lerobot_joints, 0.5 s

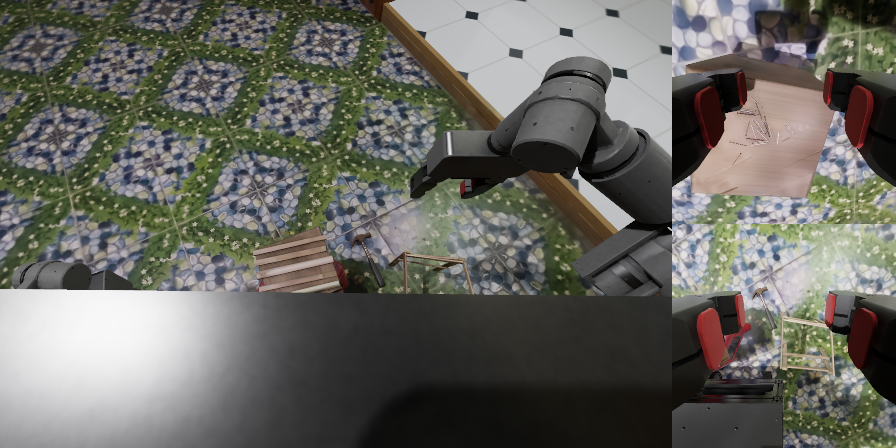R joints 146 -82 32 96 40 -109 -116, 560 -263 302, 28 0 -96, 0 -100 0, 106. L joints -74 -66 101 -80 -29 65 66, 268 545 -72, -9 -10 -99, -95 -29 11, 106. Torso joints 435. Base. Camera 137 -2 984, 43 0 -90, 1 -100 1
{"right_j1.pos": 146.5, "right_j2.pos": -81.9, "right_j3.pos": 32.4, "right_j4.pos": 96.3, "right_j5.pos": 39.8, "right_j6.pos": -109.4, "right_j7.pos": -116.3, "right_grip.pos": 100, "left_j1.pos": -74.0, "left_j2.pos": -66.4, "left_j3.pos": 100.7, "left_j4.pos": -79.9, "left_j5.pos": -28.7, "left_j6.pos": 65.0, "left_j7.pos": 66.4, "left_grip.pos": 100, "t1.pos": 435.4, "forward.pos": 0.0, "left.pos": 0.0, "turn_left.pos": 0.0}

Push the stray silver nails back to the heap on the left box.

{"right_j1.pos": 146.5, "right_j2.pos": -81.9, "right_j3.pos": 32.4, "right_j4.pos": 96.3, "right_j5.pos": 39.8, "right_j6.pos": -109.4, "right_j7.pos": -116.3, "right_grip.pos": 100, "left_j1.pos": -75.1, "left_j2.pos": -66.1, "left_j3.pos": 100.7, "left_j4.pos": -73.7, "left_j5.pos": -30.8, "left_j6.pos": 61.3, "left_j7.pos": 70.1, "left_grip.pos": 99, "t1.pos": 435.4, "forward.pos": 0.0, "left.pos": 0.0, "turn_left.pos": 0.0}
